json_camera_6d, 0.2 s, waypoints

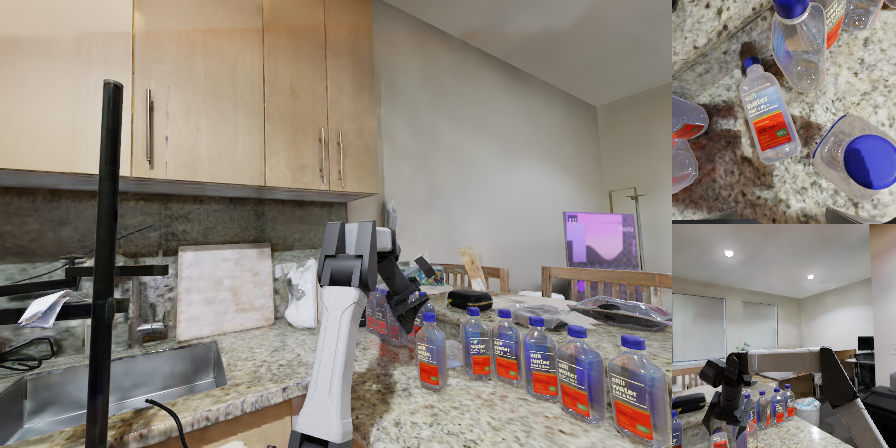R 191 274 749, 56 82 13, -4 18 -98, 74. Camera 376, -3 -100 6
{"arm": {"position": [0.191, 0.274, 0.749], "rotation": [0.830, -0.543, -0.129, -0.035, 0.179, -0.983], "gripper": 0.074}}

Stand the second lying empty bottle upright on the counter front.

{"arm": {"position": [0.208, 0.299, 0.760], "rotation": [0.733, -0.679, 0.040, 0.117, 0.067, -0.991], "gripper": 0.074}}
